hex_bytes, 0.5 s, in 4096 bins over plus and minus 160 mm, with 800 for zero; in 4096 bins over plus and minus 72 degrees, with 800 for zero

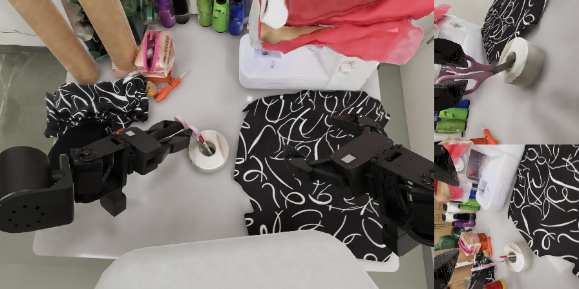R 159 544 185, -36 72 60, -86 1 -52, 92. L -72 679 237, 58 62 53, -78 22 59, 19. Camera 822, 0 96 28, 100 0 0

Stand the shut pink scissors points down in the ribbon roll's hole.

80080080080080080000080381D7F37FE7FE804B95
